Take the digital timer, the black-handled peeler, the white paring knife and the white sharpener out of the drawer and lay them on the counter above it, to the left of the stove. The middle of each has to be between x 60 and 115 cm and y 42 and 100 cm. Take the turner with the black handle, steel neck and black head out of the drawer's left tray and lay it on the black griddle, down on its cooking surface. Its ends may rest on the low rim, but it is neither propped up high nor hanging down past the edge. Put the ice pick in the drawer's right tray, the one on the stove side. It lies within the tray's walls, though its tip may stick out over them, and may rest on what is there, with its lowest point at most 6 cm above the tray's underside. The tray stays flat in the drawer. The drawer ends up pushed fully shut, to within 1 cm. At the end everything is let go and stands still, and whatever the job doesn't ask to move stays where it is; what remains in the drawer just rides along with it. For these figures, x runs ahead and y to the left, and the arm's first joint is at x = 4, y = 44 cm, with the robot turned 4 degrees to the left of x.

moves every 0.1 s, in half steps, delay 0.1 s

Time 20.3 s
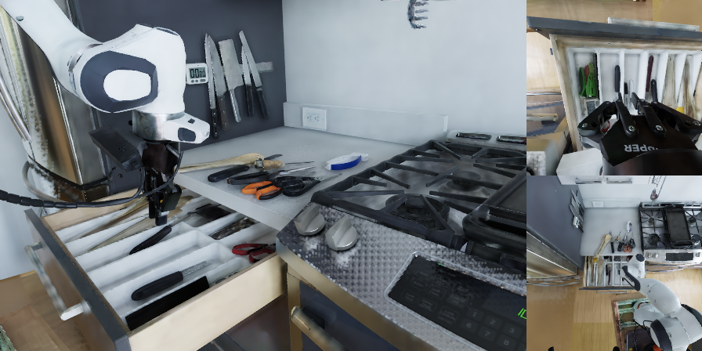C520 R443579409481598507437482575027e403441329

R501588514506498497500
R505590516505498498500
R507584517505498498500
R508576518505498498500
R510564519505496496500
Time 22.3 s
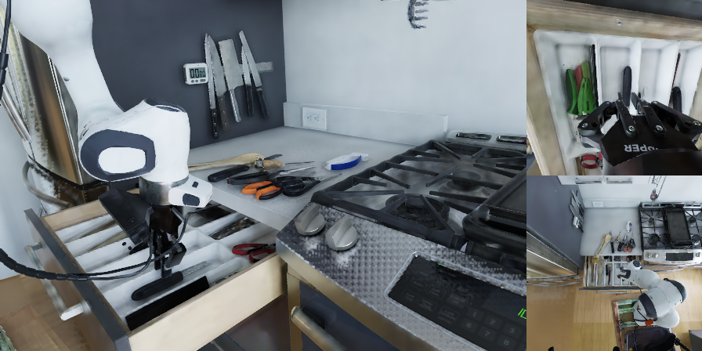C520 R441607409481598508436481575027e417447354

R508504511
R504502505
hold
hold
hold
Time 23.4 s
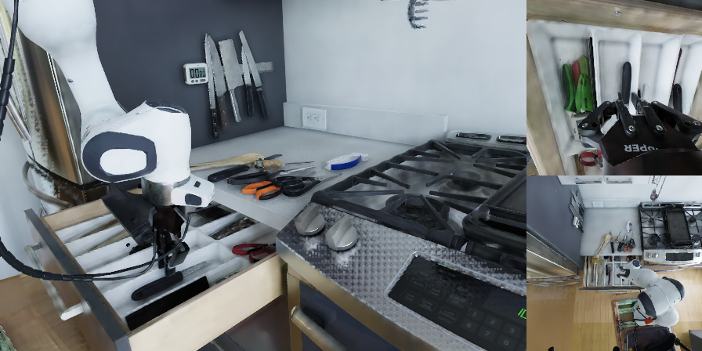C520 R442608411482598510436481574027e418448356

R501526507
R502530508
R503528506
R503528506
R503526506
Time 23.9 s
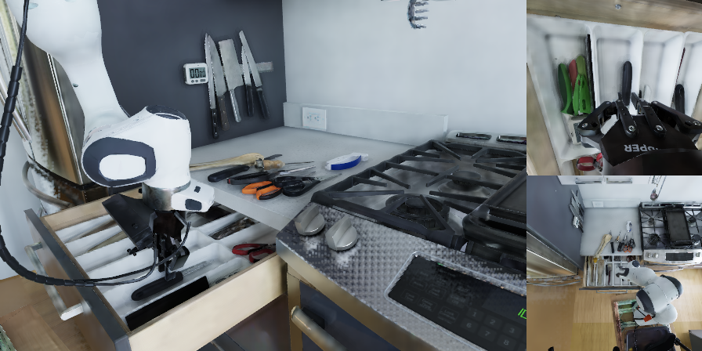C520 R442611412482598510436481574027e419450359

R503526506
R503526504
R502520505
R500514504
R502510505
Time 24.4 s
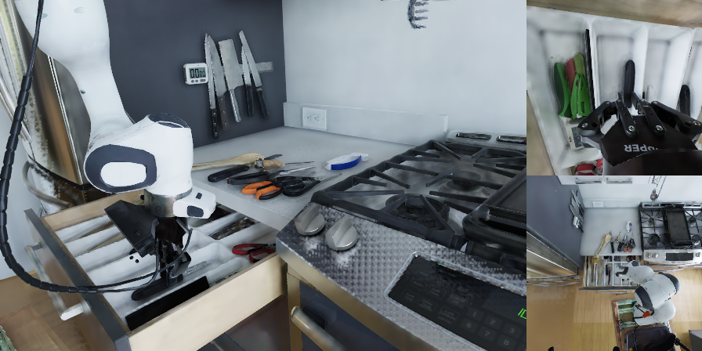C520 R442614412482598510436481574027e421452362

R500506504
R500504504
R500504504
R500504504
R500504504
R500504504
R500504504
R500504504
R501504503
R501504503
R504504497
R507504490
R511504483
R513504475
R516504470
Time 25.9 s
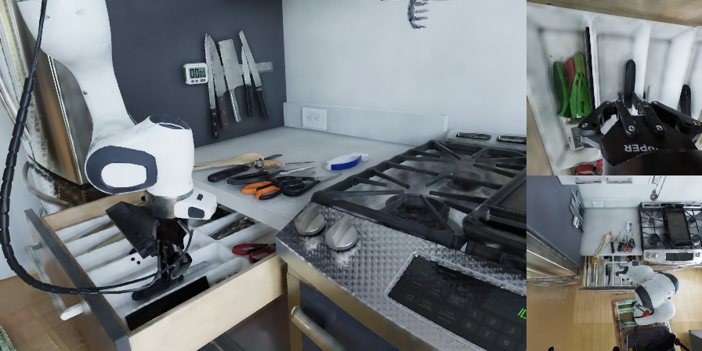C520 R443614412482598510436480574027e422452362

R516504466
R512504465
R508502464
R508502461
R505498462
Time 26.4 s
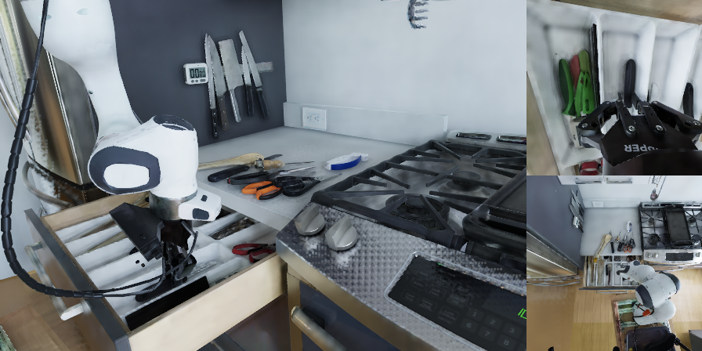C520 R445614411482598511436480574027e423452362

R502496462
R498492462
R495490463
R495490463
R495490463
R495490463
R495490463
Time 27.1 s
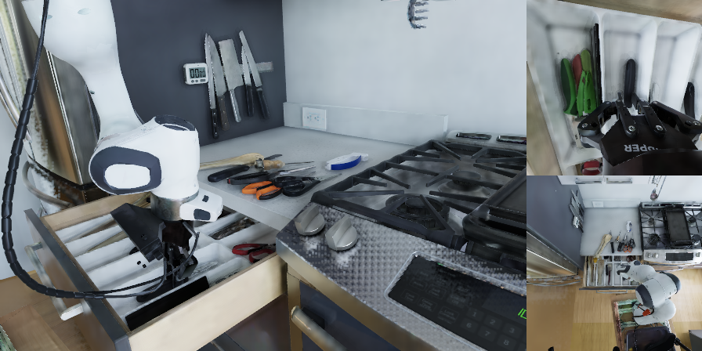C520 R446614410482598511436480574027e423452361

R497490469
R498490474
R499490481
R497490489
R496492500
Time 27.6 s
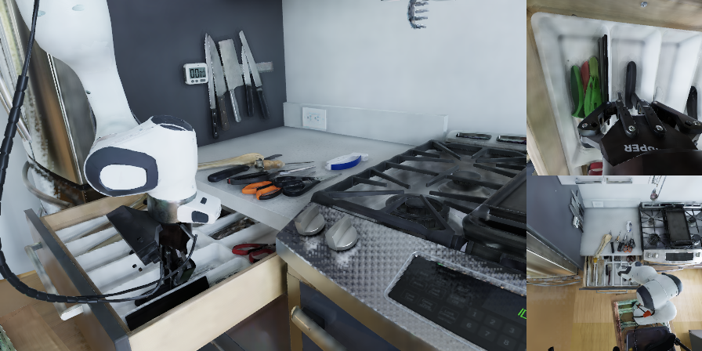C520 R446614405483598510436481574027e422451360

R496494507
R499494511
R500496509
R500498509
R501500507
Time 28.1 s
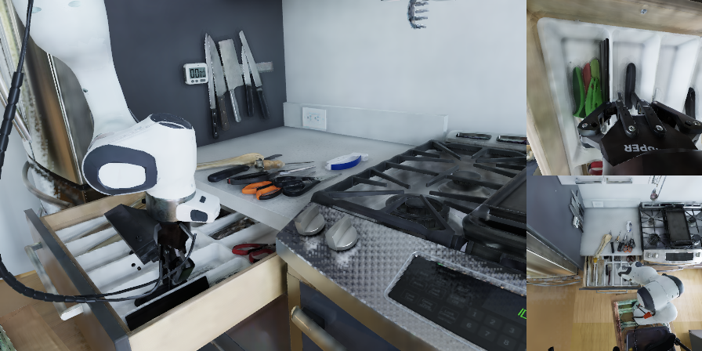C520 R445613405482598510435481574027e422450359

R499502506
R500502504
R500502504
R502502505
R503502504
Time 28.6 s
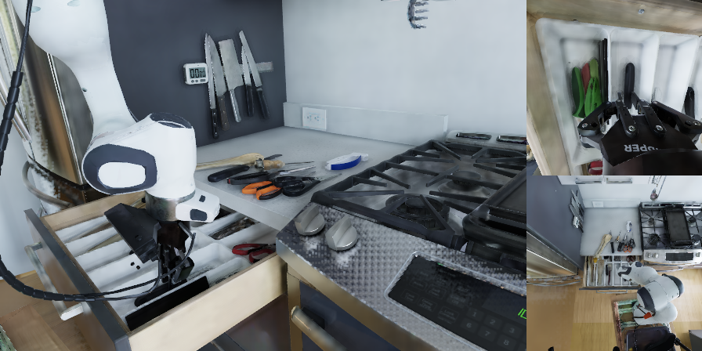C520 R445613405482598510436481574027e421450358

hold
hold
hold
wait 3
R497504505500498500510
R494502511500498500510
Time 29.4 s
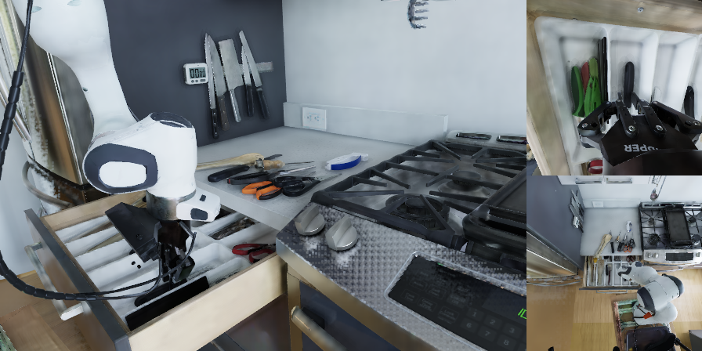C520 R445613406482598510436481574028e421450359

R494502515500498500508
R492502519
R494504515
R494504511
R497510505
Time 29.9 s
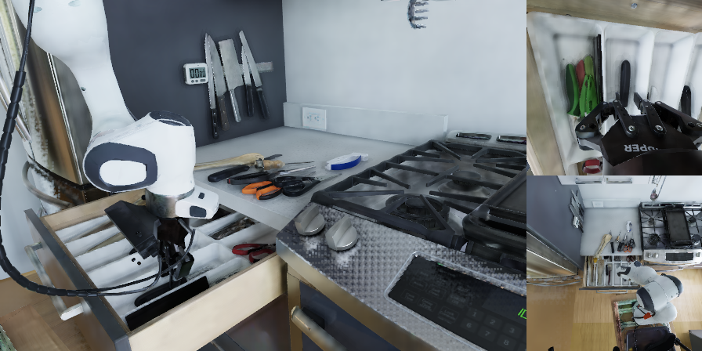C520 R444612408482598510435481574037e421450359

R499512502
R499518502
R501522503
R501524503
R503524504
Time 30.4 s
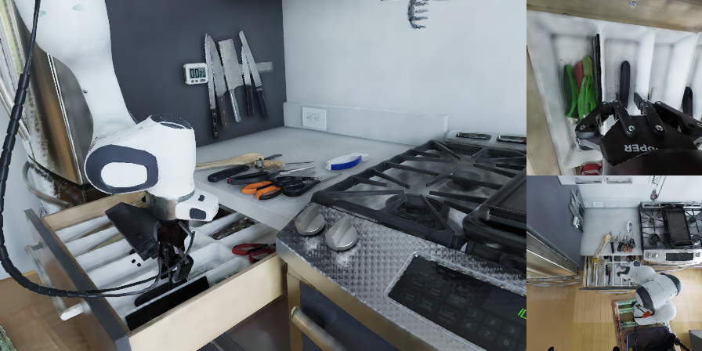C520 R443614408481598509435481574037e422451361

R504518505
R505512503
R507508504
R507506504
R507504504
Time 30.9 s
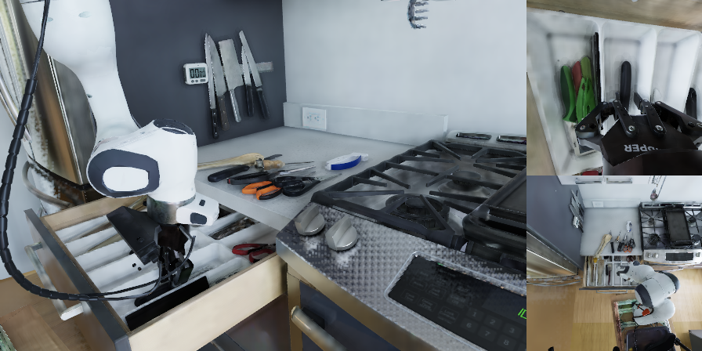C520 R443616408481598509436481574037e423452363

R506504501
R504504500
hold
hold
hold
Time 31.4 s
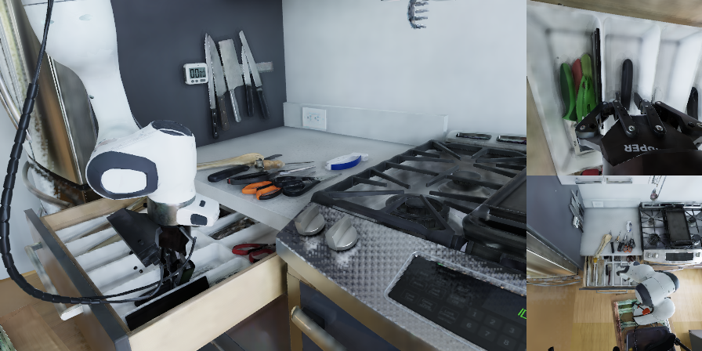C520 R444617409482598510435481574037e424453363

R498498499500502500462
R498498499500502500462
R498498499500500500465
R498498499500500500475
R498498499500500500476
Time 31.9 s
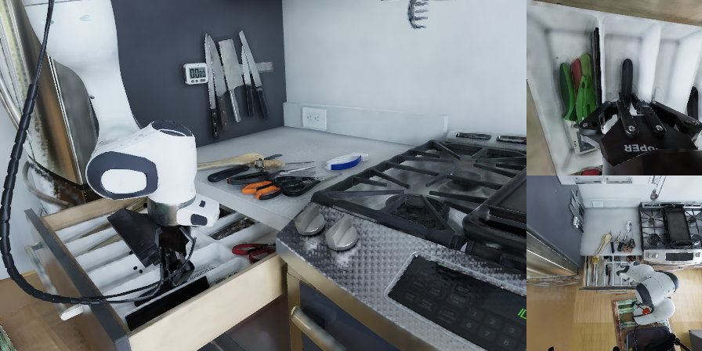C520 R444617409482598510436481574024e424453363

R498498499500500500476
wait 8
R497480496
R496462495
R493442492
R490426490
R489402487
R487384486
R486358483
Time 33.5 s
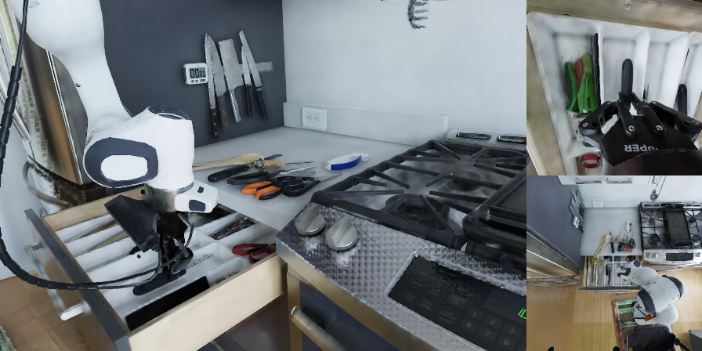C520 R444608410483598510435481574024e418448355

R485340481
R485330485
R487326491
R492336514
R498348538496506498490
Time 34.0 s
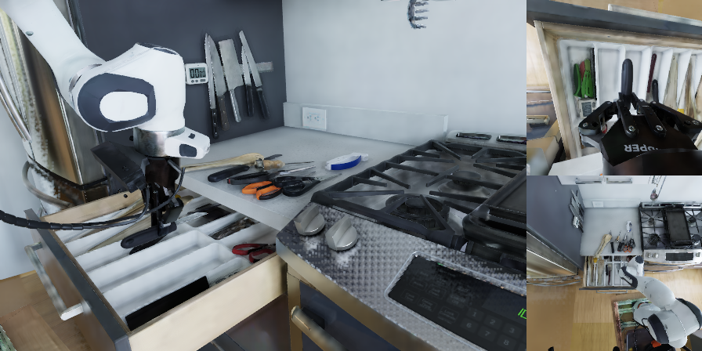C520 R442582412482598511435479573024e404441333

R502386563496508498490
R506420576495510497490
R508450582492512498490
R509476559491510500490
R511490567490510501490
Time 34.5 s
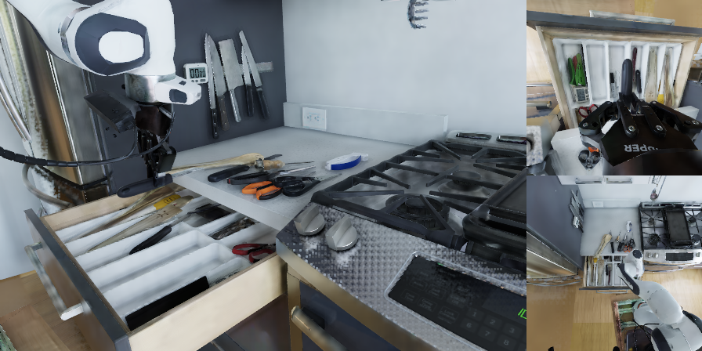C520 R441562424484598514438479575024e397441325

R514500576490508501490
R515502590490510501490
R514504576490508501490
R515506581491508500490
R517508586491508500490
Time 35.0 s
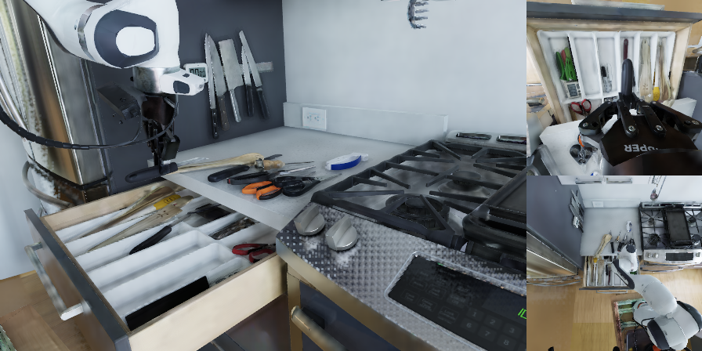C520 R441560437485598514441480578024e402441333

R517506598492508498490
R515506581494508499490
R515508586494508499490
R516510588494508499490
R516508600494510499490
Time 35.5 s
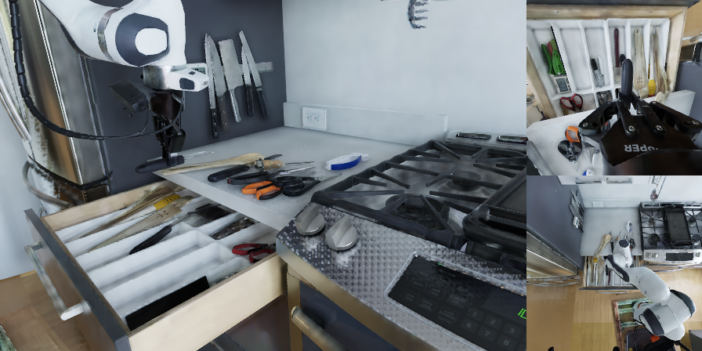C520 R442560451486598514444481581024e408443344

R513508582494508499490
R512510586494508499490
R513510589492508498490
R515510599492510498490
R513510580492508498490
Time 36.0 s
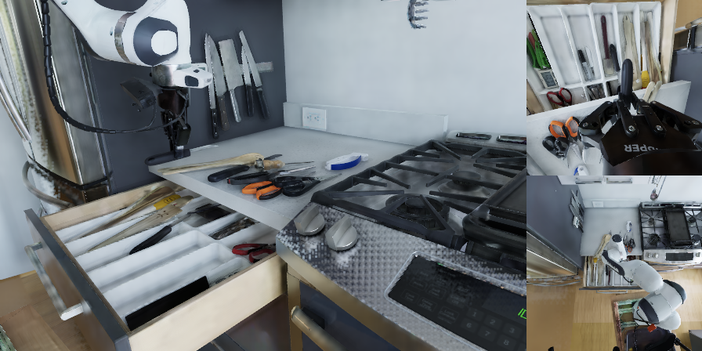C520 R443560466488598515447481583024e414447354

R514512583491508500490
R515512586491508500490
R517510595492510498490
R516510579492508498490
R517512582492510498490
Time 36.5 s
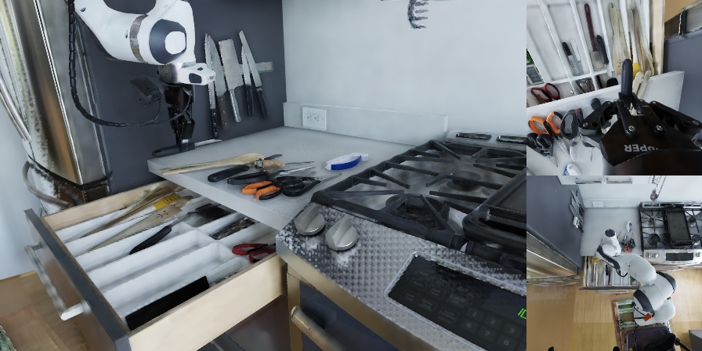C520 R443559481488598515451481585024e419452364

R520514586493510496490
R521512596491510495490
R520514577491508495490
R521518582491510495490
R524520586491510495490
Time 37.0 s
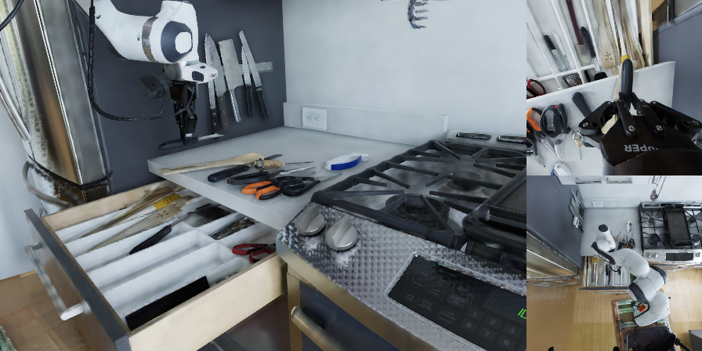C520 R443559496489598515454481587024e423460374

R525518597492512493490
R523518579492510493490
R523534579492510493490
R523548579492510493490
R525550571490510493490
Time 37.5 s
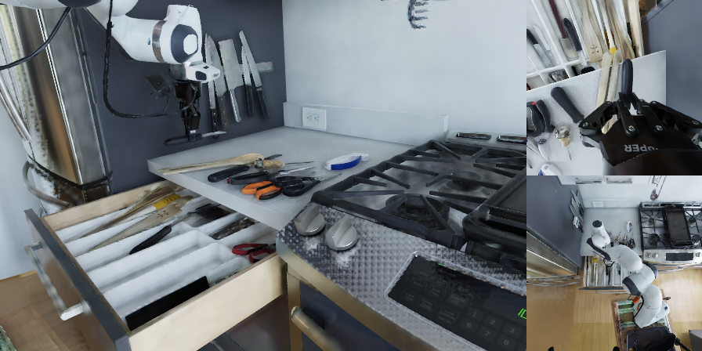C520 R443560510489598515458481589024e424470385

R523562558492508493490
R523566546492506493490
R522558530493506492490
R521552520493504492490
R518546512493504492490
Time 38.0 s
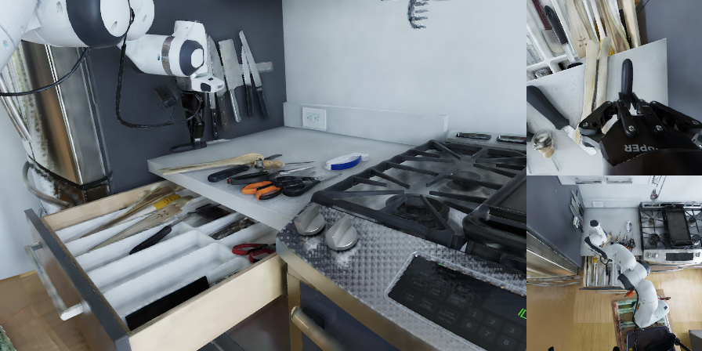C520 R444569519489598515460482590024e426482393

R519538508493504492490
R519536503493504492490
R518534501493504492490
R518532501493504492490
R518532501494504490490
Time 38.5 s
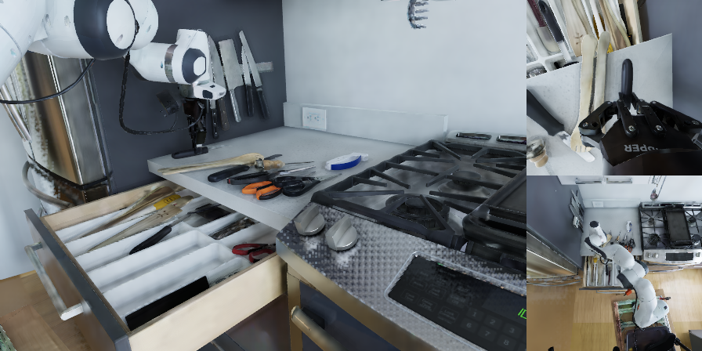C520 R444573520489598514460482590024e426485395

R518532501494504490490
R516530500496504491490
R517528502496504491490
R517524502496504491490
R517522502496504491490
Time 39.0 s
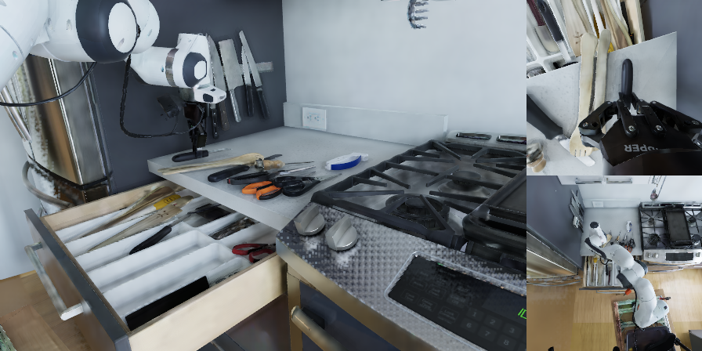C520 R444576520489598513460483590024e426487396

R517518502496504491516
R517518502496504491516
R517518502496504491516
R518518501496504491509
R513518500498502492500
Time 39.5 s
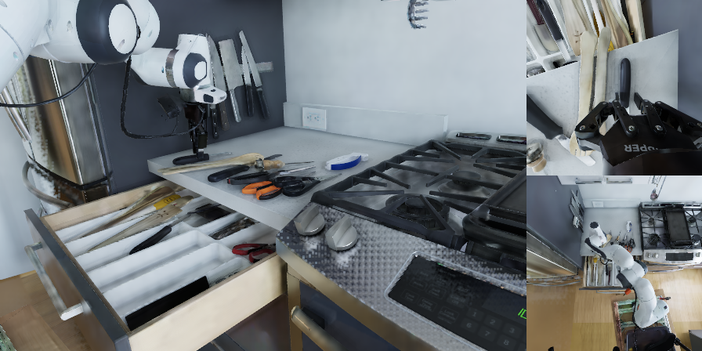C520 R445576520490599513460484590039e426487396

R507512499
R504506500
hold
hold
hold
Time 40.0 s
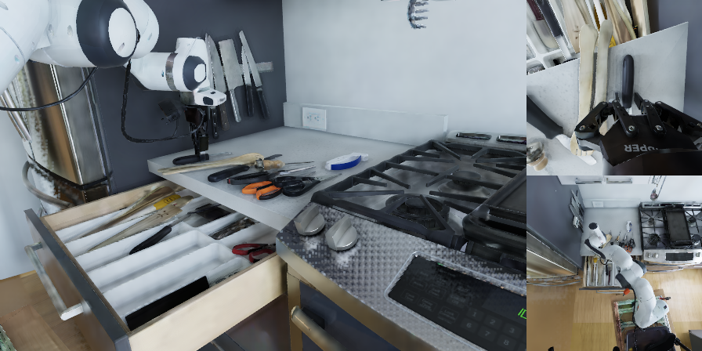C520 R446578520493599512461486591039e425488397

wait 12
R499476497
R499452497
R496414486
R492384473
R481398442498494499500
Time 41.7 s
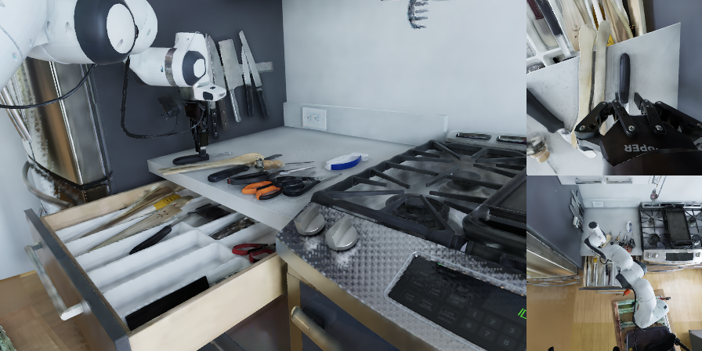C520 R447573521494599514460485591039e425486395

R471426414499488497500
R462456389500484496500
R468480403502486496500
R468490396502486496500
R468494392503486495500
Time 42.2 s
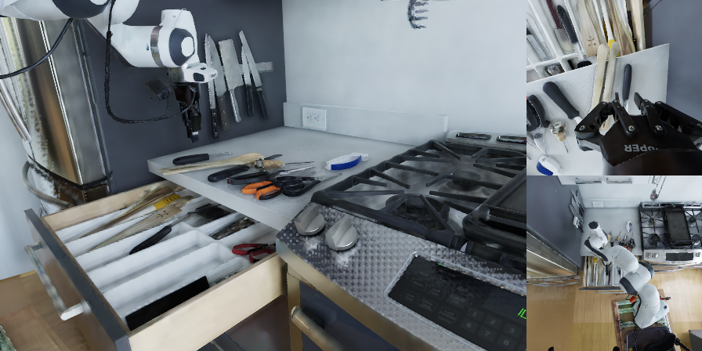C520 R443562512496599516455484588039e422471386

R464494385506484494500
R470492404505486496500
R470490400505486496500
R469488397506486494500
R468488392507484495500
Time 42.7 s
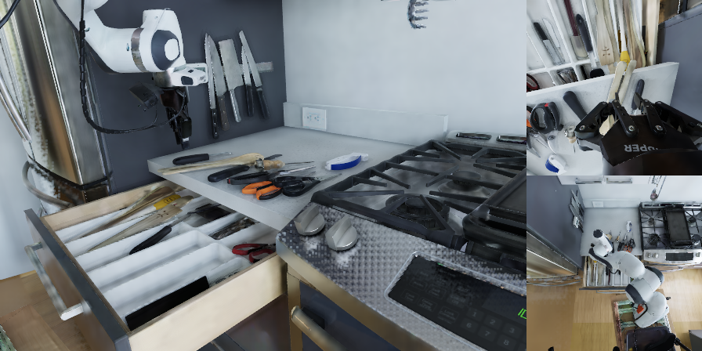C520 R439562497499598518448484584039e418459374

R472488410505486496500
R472492410507486495500
R472498410507484495500
R468506403510482494500
R473502419507486495500
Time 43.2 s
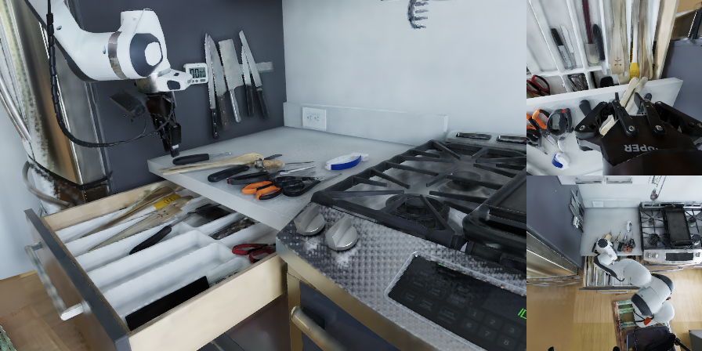C520 R434564482502598521440484578039e414450363

R476514423507486495500
R476524426507486495500
R478534431507486495500
R481550438506490497500
R483560448505494498500
